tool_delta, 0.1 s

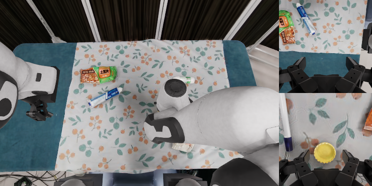R 112 825 205, 0 100 0, 0 0 -100, 70. L -291 544 176, 0 100 2, 2 2 -100, 85. Camera 853, 0 94 35, 100 0 0

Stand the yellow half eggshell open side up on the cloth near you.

R501497503500500500501
